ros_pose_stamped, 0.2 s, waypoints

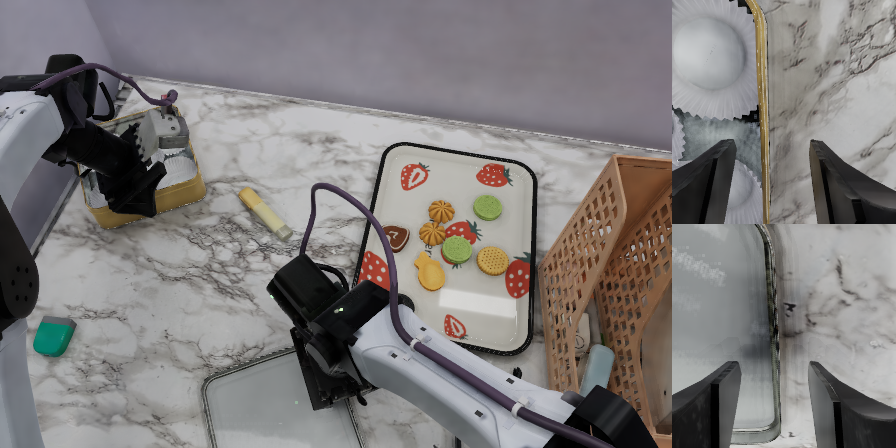R 249 21 27, 17 9 -98, 50 -87 0, 45. L 479 377 57, 26 -45 -85, -83 -55 3, 45. Camera 49 -7 752, 53 10 -84, 19 -98 0
right_pose: {position: {x: 0.2491, y: 0.0213, z: 0.0270}, orientation: {x: -0.962, y: -0.256, z: -0.094, w: 0.023}}
right_gripper: {position: 0.0449}
left_pose: {position: {x: 0.4794, y: 0.3767, z: 0.0570}, orientation: {x: 0.851, y: -0.452, z: 0.229, w: 0.142}}
left_gripper: {position: 0.0448}

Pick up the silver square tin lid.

right_pose: {position: {x: 0.2457, y: 0.0184, z: 0.0195}, orientation: {x: -0.961, y: -0.264, z: -0.079, w: 0.019}}
right_gripper: {position: 0.0441}
left_pose: {position: {x: 0.4812, y: 0.3770, z: 0.0621}, orientation: {x: 0.850, y: -0.451, z: 0.234, w: 0.138}}
left_gripper: {position: 0.0440}
